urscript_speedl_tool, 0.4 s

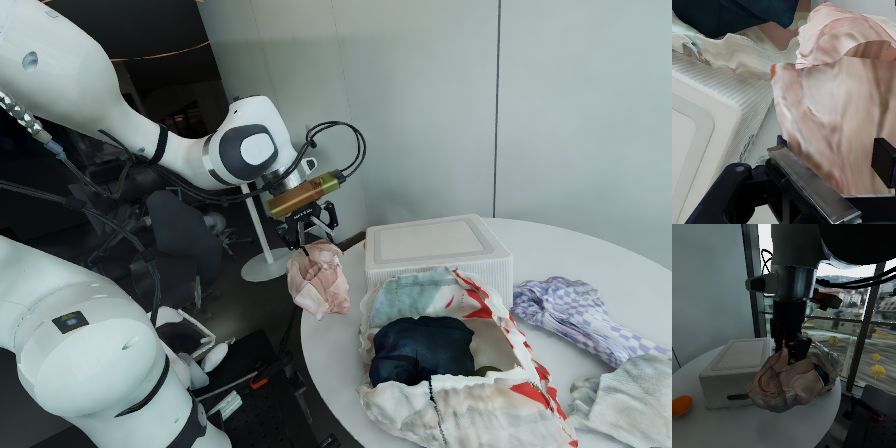R -99 300 568, 18 98 5, -93 18 -31, 61. Camera 564, -8 39 92, 98 20 0

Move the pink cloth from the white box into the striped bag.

speedl(in_tool([0.000, 0.010, 0.121, 0.02, -0.01, -0.01]), a=5)
rq_move(193)
